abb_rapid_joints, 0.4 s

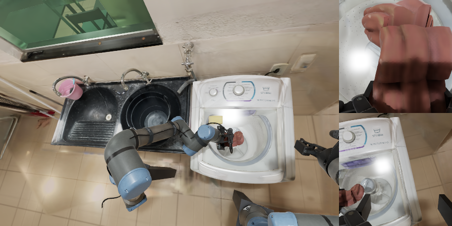R joints -72 -53 -111 -77 82 15, 369 -434 438, 50 2 -87, 0 -100 -2, 87. L joints -128 -120 -113 -20 81 38, 382 -139 8, 12 -30 -95, -97 -23 -5, 78. Camera 192 -156 1120, 23 35 -91, 30 -91 -28
T_ROB_R: MoveAbsJ [-72.1,-52.9,-111.5,-76.6,82.4,15.2], vmax, fine, tool0;
T_ROB_R: g_MoveTo 87.2;
T_ROB_L: MoveAbsJ [-127.6,-119.8,-113.4,-20.2,80.8,37.8], vmax, fine, tool0;
T_ROB_L: g_MoveTo 78.2;

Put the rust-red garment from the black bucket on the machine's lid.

T_ROB_R: g_MoveTo 87.3;
T_ROB_L: MoveAbsJ [-127.7,-120.9,-113.0,-18.1,80.1,37.5], vmax, fine, tool0;
T_ROB_L: g_MoveTo 87.6;
